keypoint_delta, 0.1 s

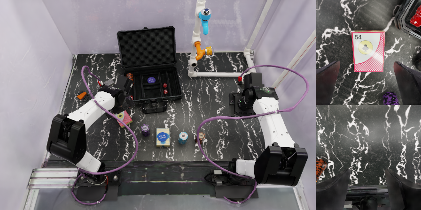R 342 814 419, 3 94 33, 100 0 -8, 57. L -209 867 482, -28 87 40, 83 2 55, 87. Camera 954, -2 86 51, 100 2 0

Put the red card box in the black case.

R500500500496500501505500500 L503516502503501501496501495
